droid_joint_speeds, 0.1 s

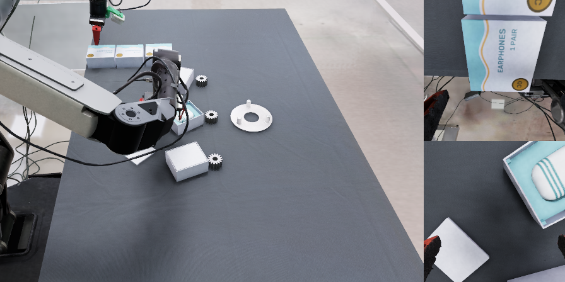R joints 23 150 -65 -15 -75 0, 365 -83 85, -7 25 -97, 99 -6 -9, 96. L joints -14 97 -28 19 83 -70, 153 357 114, -17 -1 -99, -2 -100 1, 99. Camera 369 -921 820, 12 70 -71, 99 -14 4

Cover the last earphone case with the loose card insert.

[-0.08, -0.47, 0.33, 0.48, 0.09, -2.17, 0.03, 0.00, 0.00, 0.00, 0.00, 0.00, 0.00, 0.00]
